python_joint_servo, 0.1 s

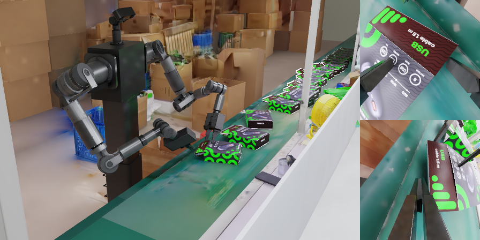R joints 122 -89 -136 -90 36 63 -57, 364 94 49, 33 68 -66, 86 8 51, 0. L joints -113 -79 128 -104 -49 98 92, 436 197 58, -10 -46 -88, -63 72 -30, 80. Camera 951 -1672 888, -33 88 -34, 94 35 0
right.servo_j([2.129, -1.548, -2.370, -1.568, 0.635, 1.103, -1.001])
right.gripper.move(0.000)
left.servo_j([-1.974, -1.375, 2.227, -1.810, -0.851, 1.706, 1.612])
left.gripper.move(0.080)

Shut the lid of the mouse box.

right.servo_j([2.159, -1.566, -2.352, -1.564, 0.638, 1.131, -0.995])
